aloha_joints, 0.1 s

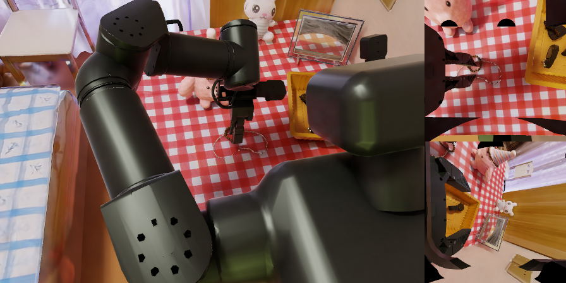R joints 3 -14 -10 -147 -32 82 -11, 484 -243 151, 82 10 -56, 14 -99 2, 108. L joints -101 17 -117 -100 59 62 -32, 402 41 29, 0 3 -100, -99 12 0, 26. Camera -88 208 807, 53 -10 -84, -19 -98 1
[-1.769, 0.300, -2.041, -1.738, 1.025, 1.075, -0.553, 0.24, 0.055, -0.246, -0.182, -2.563, -0.562, 1.435, -0.184, 1.00]

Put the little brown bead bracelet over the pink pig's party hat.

[-1.720, 0.285, -2.018, -1.699, 1.053, 1.108, -0.503, 0.25, 0.055, -0.246, -0.182, -2.563, -0.562, 1.435, -0.184, 1.00]
